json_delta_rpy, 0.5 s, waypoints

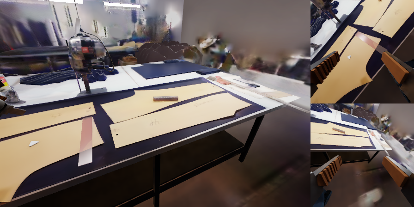R 337 -488 393, 90 0 -44, 14 -95 29, 68. L 415 403 318, 72 -1 -70, -36 -86 -36, 68. Base. Head 0 28. Camera 95 -1 497, 88 1 -48, 1 -100 0

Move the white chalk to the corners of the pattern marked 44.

{"right": {"position": {"x": 0.0, "y": 0.2, "z": -0.1}}, "left": {"position": {"x": -0.1, "y": -0.1, "z": -0.1}, "rotation": {"roll": -0.1, "pitch": 0.0, "yaw": 0.1}}, "base": {"forward": 24.5, "left": -4.9, "turn_left": -1.5}}
